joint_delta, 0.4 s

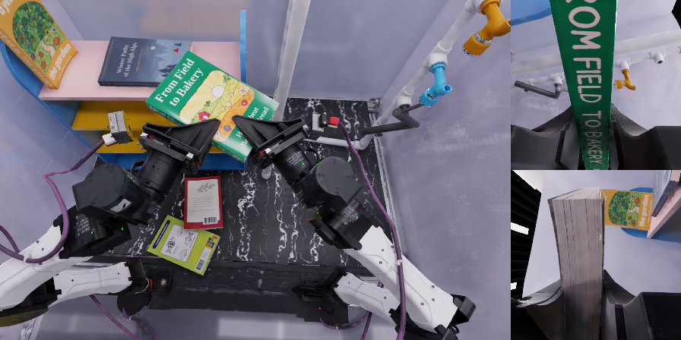R joints 48 66 77 1 10 90, 255 -12 513, 77 60 21, 15 15 -98, 22. L joints -61 67 88 -15 -40 -75, 241 41 518, 93 -35 9, -15 -14 98, 23. Camera -28 -41 903, 44 0 -90, 4 -100 2

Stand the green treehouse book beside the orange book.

R499500502493497502531 L497502502504493498477
